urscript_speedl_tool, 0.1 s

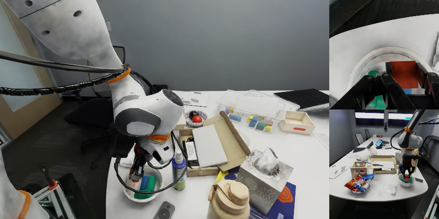R -138 507 376, -44 90 0, -1 -1 100, 40. Camera 602, -2 54 84, 100 5 0

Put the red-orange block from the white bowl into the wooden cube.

speedl(in_tool([0.014, 0.025, -0.073, 0.24, -0.01, -0.45]), a=5)
rq_move(255)
